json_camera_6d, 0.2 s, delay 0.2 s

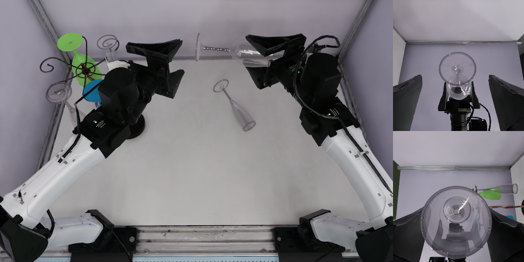R 135 -190 722, -46 -75 48, 3 53 85, 68. L -49 -170 716, 37 -79 49, -1 -53 -85, 90. Camera 958, -3 -51 -86
{"right": {"position": [0.135, -0.190, 0.722], "rotation": [0.890, -0.403, 0.214, 0.034, 0.525, 0.850], "gripper": 0.068}, "left": {"position": [-0.049, -0.170, 0.716], "rotation": [-0.929, -0.310, 0.202, -0.008, -0.530, -0.848], "gripper": 0.090}}

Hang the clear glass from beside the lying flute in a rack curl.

{"right": {"position": [0.134, -0.189, 0.726], "rotation": [0.890, -0.403, 0.215, 0.040, 0.537, 0.843], "gripper": 0.057}, "left": {"position": [-0.048, -0.169, 0.717], "rotation": [-0.929, -0.312, 0.202, -0.006, -0.532, -0.847], "gripper": 0.090}}
